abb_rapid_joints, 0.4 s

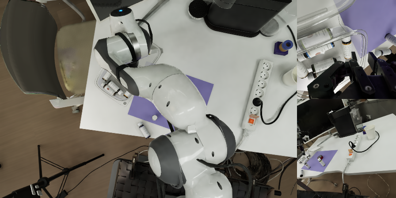R joints 9 53 26 -81 -11 98 -107, 488 298 84, -53 -15 -84, -49 -76 44, 30. Camera 328 192 1159, 10 3 -99, 17 -99 -1
MoveAbsJ [9.1,52.7,25.9,-80.6,-11.2,97.6,-106.7], vmax, fine, tool0;
g_MoveTo 30.2;

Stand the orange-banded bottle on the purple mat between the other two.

MoveAbsJ [8.0,55.6,27.9,-77.0,-9.2,94.5,-111.6], vmax, fine, tool0;
g_MoveTo 29.8;
